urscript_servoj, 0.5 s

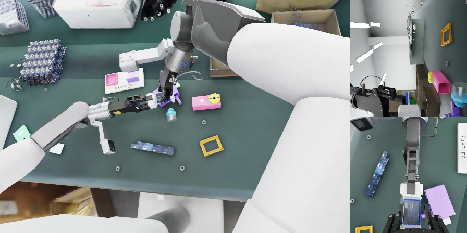R joints 101 26 -124 -75 60 13 59, 436 -33 155, -19 44 -88, 97 21 -11, 37. L joints -33 39 63 -69 67 -44 39, 419 11 133, 20 -98 2, 2 -1 -100, 40. Camera 152 -204 737, 33 19 -92, 6 -98 -18
servoj([1.7684, 0.4618, -2.1707, -1.3056, 1.0443, 0.2301, 1.0247]) # right
rq_move(123) # right
servoj([-0.5681, 0.6763, 1.0975, -1.2096, 1.1684, -0.7619, 0.6847]) # left
rq_move(111) # left

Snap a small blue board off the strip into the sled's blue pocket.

servoj([1.7684, 0.4613, -2.1696, -1.3054, 1.0447, 0.2330, 1.0275]) # right
rq_move(115) # right
servoj([-0.5673, 0.6756, 1.0980, -1.2019, 1.1708, -0.7604, 0.6824]) # left
rq_move(155) # left
